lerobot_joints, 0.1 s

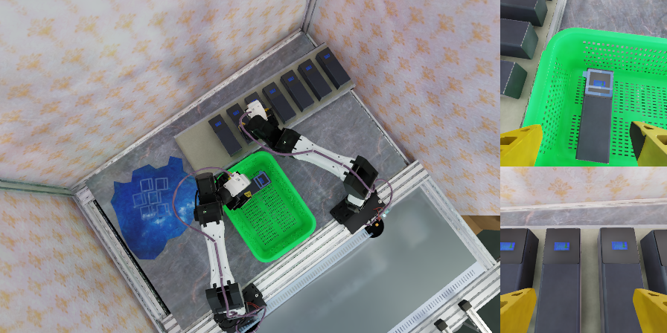R joints 18 105 84 -27 19 20, 486 -200 160, 69 -10 -72, -15 -99 0, 77. L joints -26 110 96 -53 39 52, 335 -3 169, -4 -68 -73, -100 1 5, 71. Camera 241 35 1424, 10 -9 -99, -66 -75 0
{"right_j1.pos": 18.5, "right_j2.pos": 105.4, "right_j3.pos": 84.3, "right_j4.pos": -27.3, "right_j5.pos": 18.5, "right_j6.pos": 19.5, "right_grip.pos": 83, "left_j1.pos": -26.1, "left_j2.pos": 110.2, "left_j3.pos": 95.9, "left_j4.pos": -52.7, "left_j5.pos": 38.7, "left_j6.pos": 52.2, "left_grip.pos": 76}

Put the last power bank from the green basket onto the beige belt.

{"right_j1.pos": 18.5, "right_j2.pos": 105.4, "right_j3.pos": 84.3, "right_j4.pos": -27.3, "right_j5.pos": 18.5, "right_j6.pos": 19.5, "right_grip.pos": 83, "left_j1.pos": -29.2, "left_j2.pos": 110.9, "left_j3.pos": 93.4, "left_j4.pos": -51.4, "left_j5.pos": 35.7, "left_j6.pos": 56.1, "left_grip.pos": 77}
